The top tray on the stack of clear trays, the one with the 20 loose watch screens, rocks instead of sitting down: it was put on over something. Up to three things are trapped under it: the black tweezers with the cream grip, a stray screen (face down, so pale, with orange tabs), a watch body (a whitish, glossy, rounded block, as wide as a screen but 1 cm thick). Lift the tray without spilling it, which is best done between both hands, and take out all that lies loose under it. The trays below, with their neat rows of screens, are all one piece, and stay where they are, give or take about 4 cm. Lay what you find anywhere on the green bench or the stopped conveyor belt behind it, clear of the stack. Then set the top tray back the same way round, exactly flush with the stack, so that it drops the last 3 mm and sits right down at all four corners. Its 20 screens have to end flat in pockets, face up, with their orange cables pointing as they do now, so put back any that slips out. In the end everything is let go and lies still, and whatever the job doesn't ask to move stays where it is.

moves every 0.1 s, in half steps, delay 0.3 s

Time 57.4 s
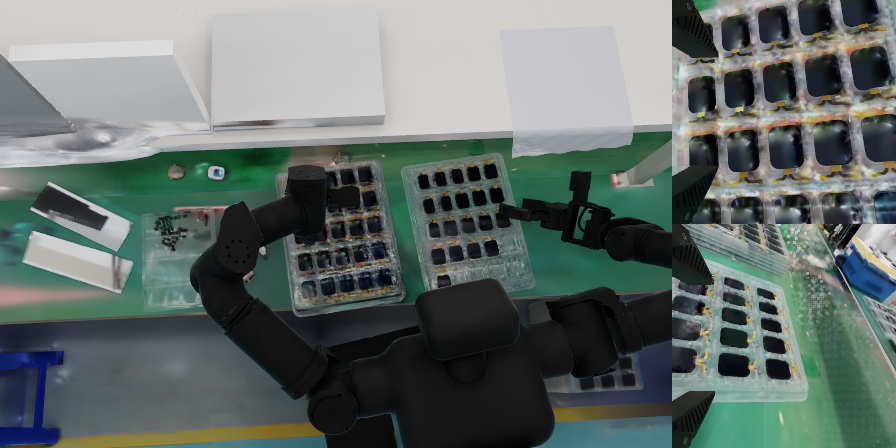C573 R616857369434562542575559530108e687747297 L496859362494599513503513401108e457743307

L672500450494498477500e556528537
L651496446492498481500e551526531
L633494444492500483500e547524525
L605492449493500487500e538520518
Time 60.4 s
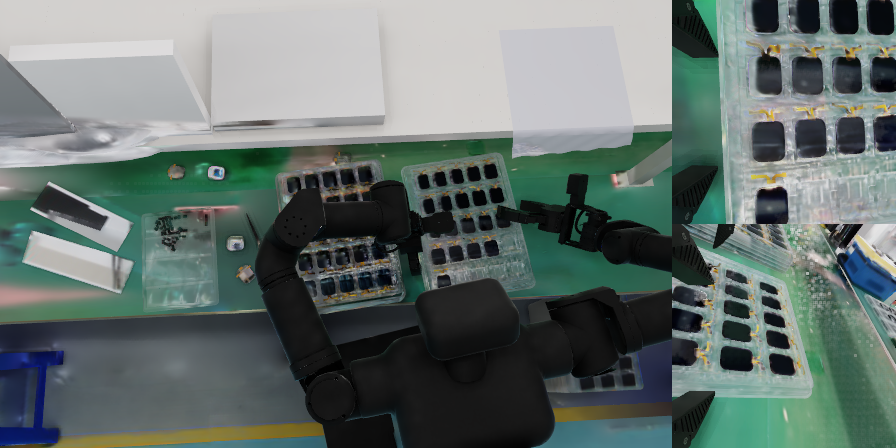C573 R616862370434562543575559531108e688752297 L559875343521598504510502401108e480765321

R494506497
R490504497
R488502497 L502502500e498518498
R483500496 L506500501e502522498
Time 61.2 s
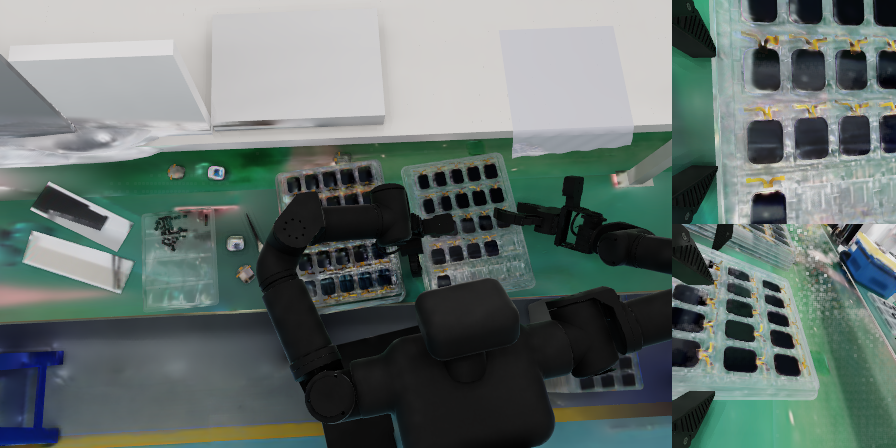C573 R614864369435562543575558530108e688754298 L560877343521598504510502401108e480770321

R475472487 L512474501
R473466489501498506500 L510466501e490502497
R473464491 L511460505e490500497
R475466490 L514462501
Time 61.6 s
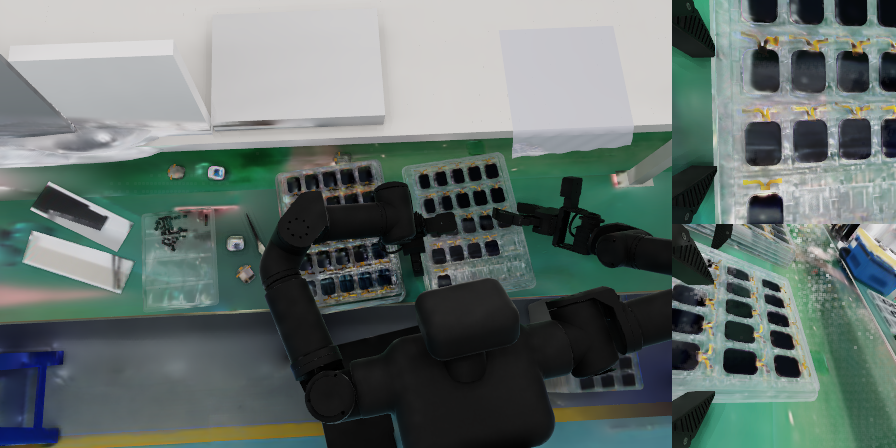C573 R614863369437563544577557529108e688753297 L560877343519598503511501401108e481770321

R475464490 L512462501500504496500
R475468492 L513466505
R475468492 L513466505
R473466491 L510464503e490496497
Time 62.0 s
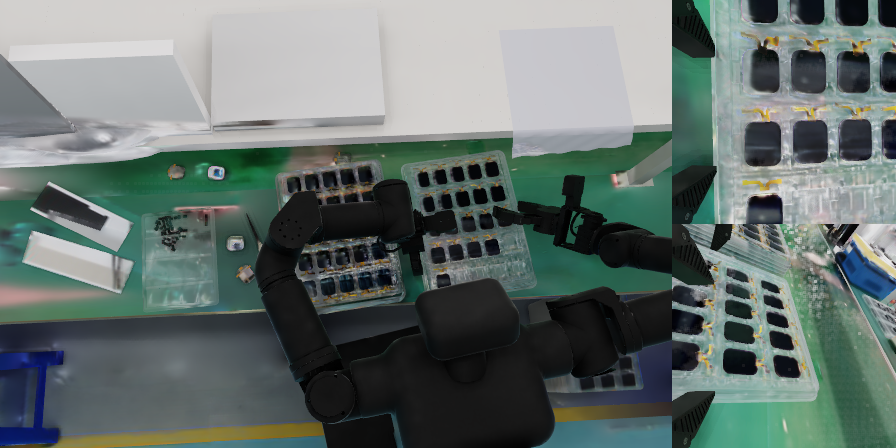C573 R613857368437563545577557529108e688747297 L559871343519598502511500401108e479769321

R473462493 L511460505e490496497
R473462493 L512460503
R473462493 L512462501
R473462491 L511462505
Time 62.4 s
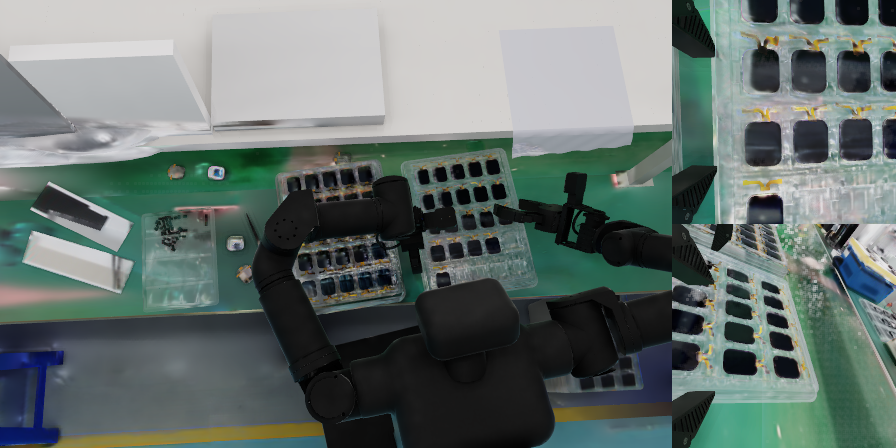C573 R612852368437563545577557529108e687743296 L557866343518598502511500401108e478766320

R473468491 L511466505
R475480490 L513478505
R477490490 L515486505
R479492490 L516488502
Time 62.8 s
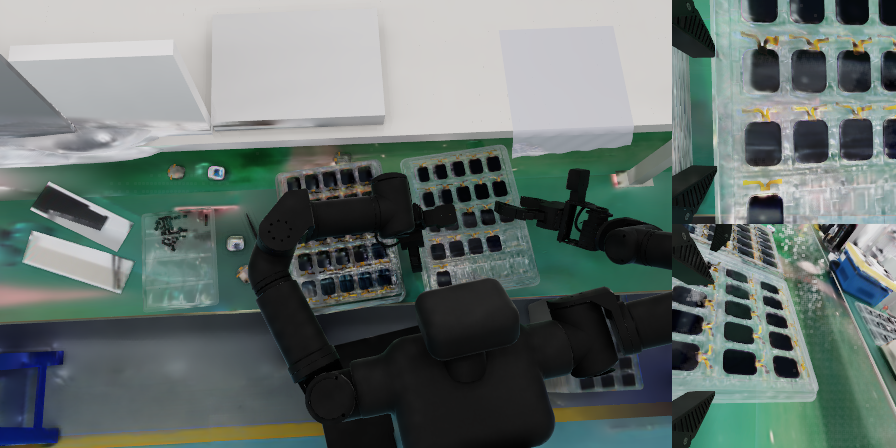C573 R611847368437563545577557529108e686738295 L557861343519598502510500401108e476764320

R479492490 L516488502
R479492490 L516490502
R477492490 L514490503
R477492490 L514490503
R479492490 L515490505
R479492492 L517490504
R479492490 L517490504
R479492490 L515490505
R477492492 L517490504
R479492492 L517490504
R467492491 L504490502
R455494489 L492490501
R446492487499496506500 L484490502
R447490489501496506500 L484492502
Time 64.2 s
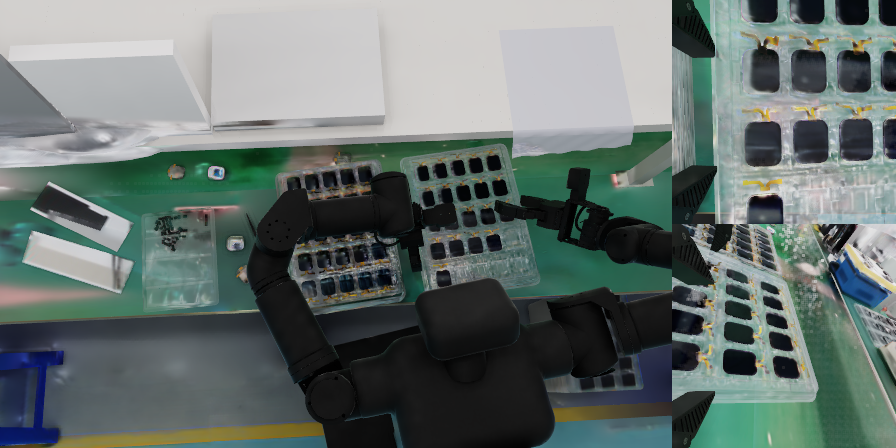C573 R611846368437563545577557529108e686738295 L556860343519598502510500401108e475763319

R447490489501496506500 L484492502
R447490489501496506500 L484492502
R449490489501496506500 L486492501
R449490489501496506500 L486492499
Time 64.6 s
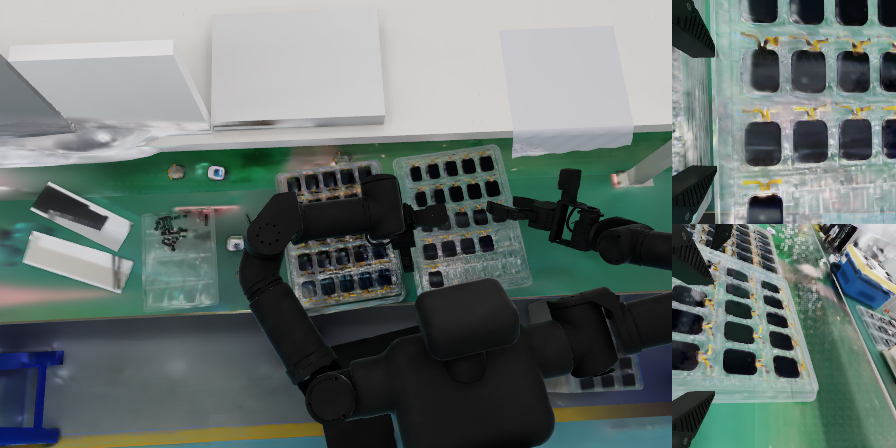C573 R604846367437563545577557528108e687741296 L550860342519598502511500401108e470762317

R447490489501496506500 L486492499
R446490487501496506500 L484492502
R446490487501496506500 L484490502
R446490487498494504500 L484490502
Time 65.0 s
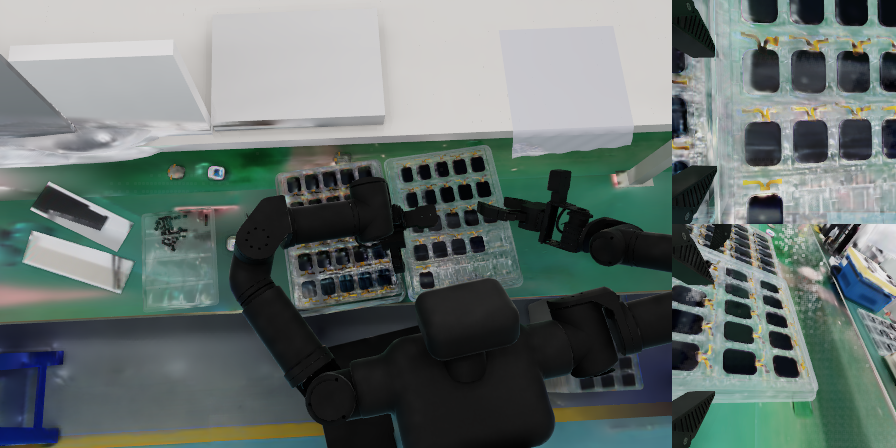C573 R599846367437563546577557528108e687745297 L545860342519598502511500401108e466761315

R446490487498494504500 L486492499
R449486489501496506500 L488492501
R448488487501496508500 L486492499504502498500
R448488487501496506500 L486492501504502498500
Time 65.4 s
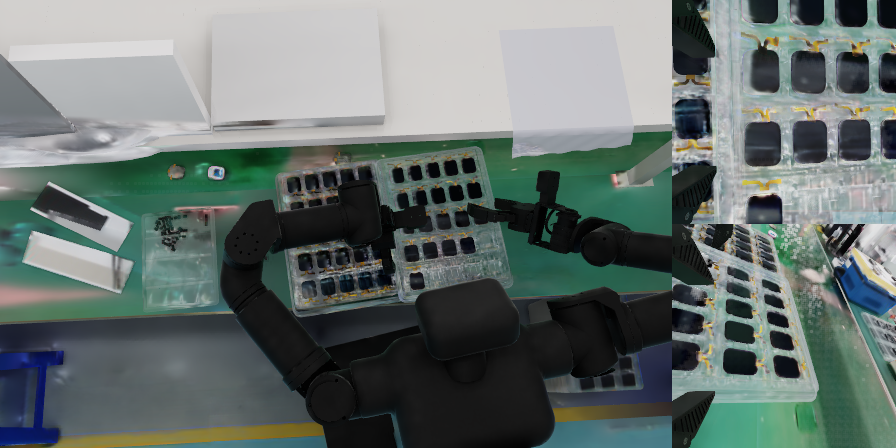C573 R593846367437564545578556528108e688751298 L538860342519598502511500401108e460760312

R448488487501496506500 L486492501504504496500
R447486489501496506500 L484492502504504496500
R446486487501496506500 L484492500
R446486487501494508500 L486492499
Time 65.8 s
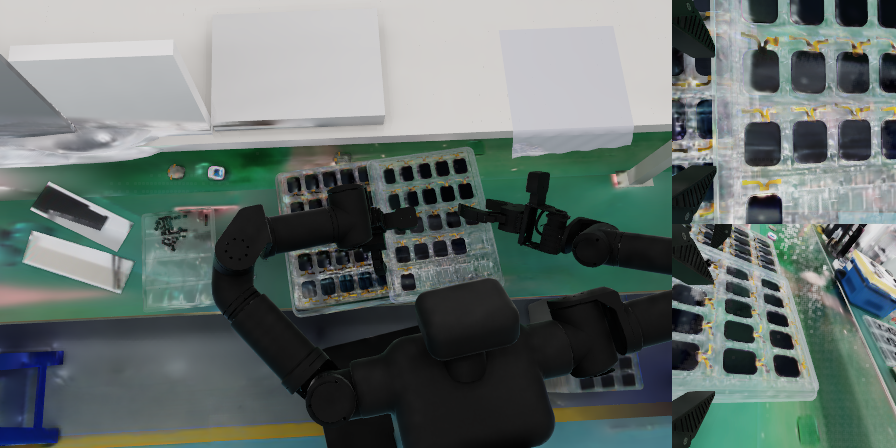C573 R587846366437563546578556528108e688757299 L532860341519598503511501401108e456759309

R450486487501494506500 L488492499
R451486491501496506500 L490490499
R449486489501496506500 L488490499
R448486487501496506500 L486492499
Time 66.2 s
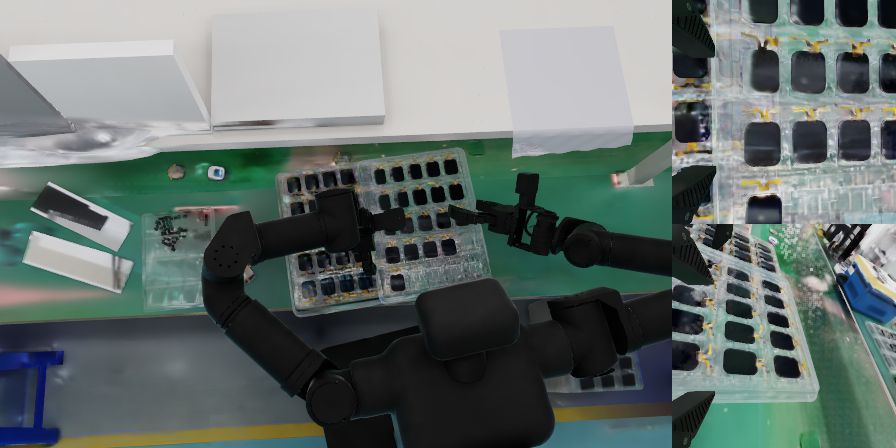C573 R581847366437563545577556529108e687763300 L526860341519598503511501401108e451758305

R449486489501496506500 L486492499
R448484487501496508500 L486492499
R449484489501496508500 L486492501
R453488489501496506500 L490492499
